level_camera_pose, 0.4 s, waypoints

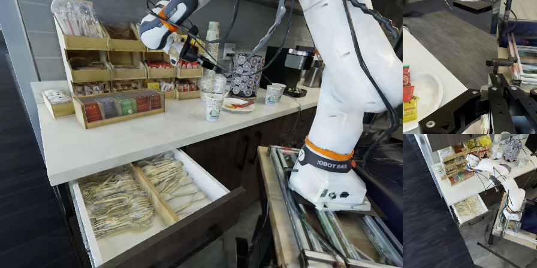R 86 128 862, 92 38 -3, -2 -1 -100, 6. Camera 361, 4 46 89, 100 -9 0
R521532466592538497498499400006

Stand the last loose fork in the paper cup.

R521541466592540496496500400000
